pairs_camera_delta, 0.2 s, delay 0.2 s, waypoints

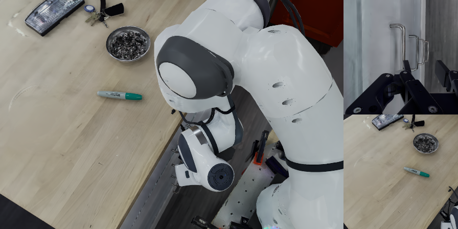R 73 170 1098, -14 4 99, 83 54 9, 42. Camera 819, 0 -46 -89

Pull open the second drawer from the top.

position x=-24 y=+4 z=+39 rotation rx=+1.3 ry=-1.7 rz=+1.2
